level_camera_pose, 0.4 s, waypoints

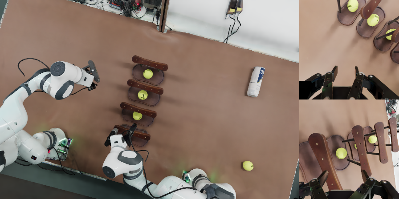R -99 1188 -114, 23 85 47, 45 -52 73, 85. L -334 1183 178, 18 98 0, 36 -7 -93, 46. Camera 1436, 1 100 6, 100 -1 0
R475797222523585547545448573085 L416796294518598500536493407046

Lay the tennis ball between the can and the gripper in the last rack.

R511797238517590539586466539085 L416796294518598500535493407045
